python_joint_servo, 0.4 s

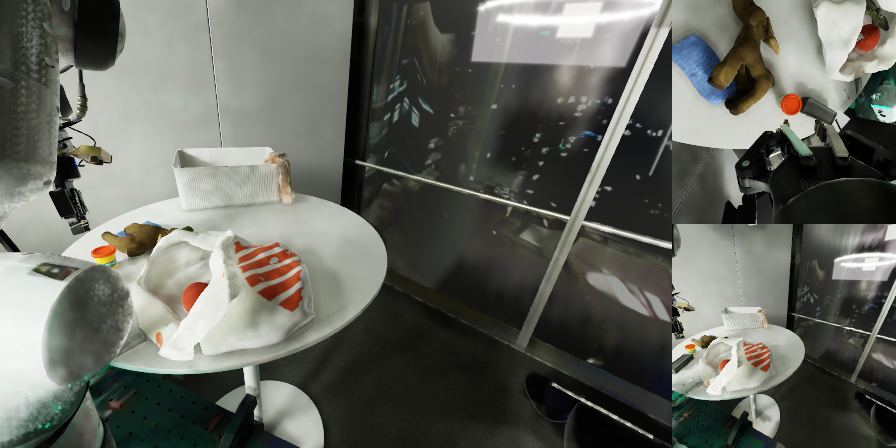R joints 24 27 38 -101 -20 100 -73, 320 444 114, -12 -35 -93, -59 -73 36, 50. Camera -60 -342 488, 84 32 -44, 38 -92 6
arm.servo_j([0.420, 0.471, 0.659, -1.761, -0.350, 1.753, -1.278])
arm.gripper.move(0.050)

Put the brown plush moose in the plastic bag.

arm.servo_j([0.373, 0.316, 0.623, -1.971, -0.325, 2.076, -0.985])
